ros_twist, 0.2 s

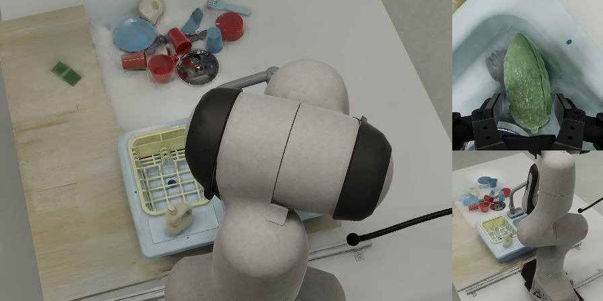R 306 -175 69, 9 -10 -99, -70 -72 1, 53. Camera -243 109 1294, 45 -12 -88, -26 -96 0

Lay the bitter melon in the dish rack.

twist: {linear: {x: 0.000, y: 0.000, z: 0.000}, angular: {x: -0.01, y: -0.01, z: 0.00}}
gripper: {position: 0.013}
